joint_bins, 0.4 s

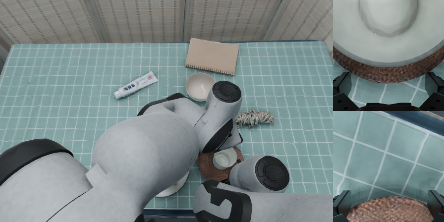R joints 20 5 -6 -169 27 177 98, 328 -200 34, 6 3 -100, -42 91 0, 85. L joints -38 34 -1 -112 -7 144 77, 466 -135 30, -7 -4 -100, -42 91 0, 85. Camera 213 -20 855, 40 6 -92, 9 -100 -3

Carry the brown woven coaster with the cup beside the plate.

99 143 164 135 169 138 92 255 128 135 127 130 128 133 127 255
